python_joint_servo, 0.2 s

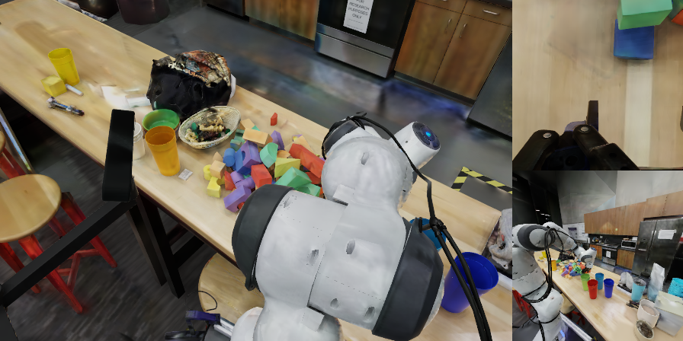R joints -3 -12 1 -143 30 130 79, 456 52 78, 6 38 -92, 98 -20 -1, 62. Camera -196 -18 871, 61 31 -73, 44 -90 -1
arm.servo_j([-0.058, -0.218, 0.013, -2.501, 0.530, 2.272, 1.373])
arm.gripper.move(0.062)

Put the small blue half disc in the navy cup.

arm.servo_j([-0.049, -0.220, 0.010, -2.507, 0.572, 2.277, 1.338])
